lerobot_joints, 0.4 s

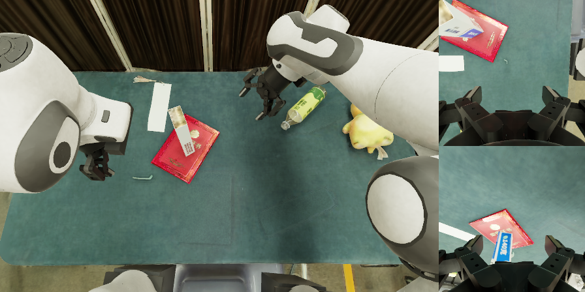R joints -10 29 20 -103 25 114 4, 569 -57 164, -30 49 -82, -81 -58 -5, 84. L joints 1 -40 1 -153 1 113 45, 335 260 317, 0 0 -100, -100 -2 0, 85. Camera 161 11 864, 36 2 -93, 8 -100 1
{"right_j1.pos": -9.6, "right_j2.pos": 29.1, "right_j3.pos": 20.0, "right_j4.pos": -102.7, "right_j5.pos": 25.0, "right_j6.pos": 114.0, "right_j7.pos": 3.8, "right_grip.pos": 99, "left_j1.pos": 0.7, "left_j2.pos": -40.0, "left_j3.pos": 0.8, "left_j4.pos": -152.8, "left_j5.pos": 0.9, "left_j6.pos": 113.0, "left_j7.pos": 45.0, "left_grip.pos": 100}

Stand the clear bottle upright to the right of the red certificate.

{"right_j1.pos": -8.3, "right_j2.pos": 27.1, "right_j3.pos": 16.6, "right_j4.pos": -104.5, "right_j5.pos": 16.8, "right_j6.pos": 118.9, "right_j7.pos": 2.7, "right_grip.pos": 100, "left_j1.pos": 0.7, "left_j2.pos": -40.0, "left_j3.pos": 0.8, "left_j4.pos": -152.8, "left_j5.pos": 0.9, "left_j6.pos": 113.0, "left_j7.pos": 45.0, "left_grip.pos": 100}
